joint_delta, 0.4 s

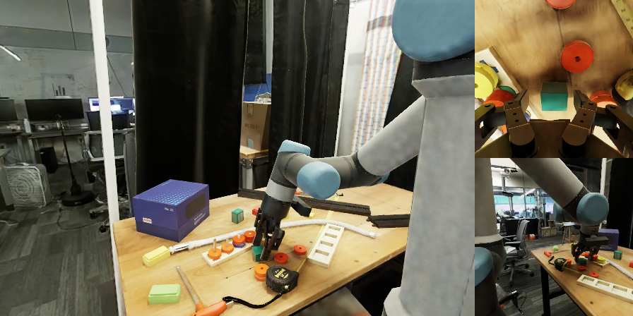R joints -202 -88 131 -133 -72 92, 454 48 26, 12 29 -95, -92 39 0, 58. Camera 6 459 441, 78 -58 -25, -60 -80 -1

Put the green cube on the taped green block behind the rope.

R502501501498500502460
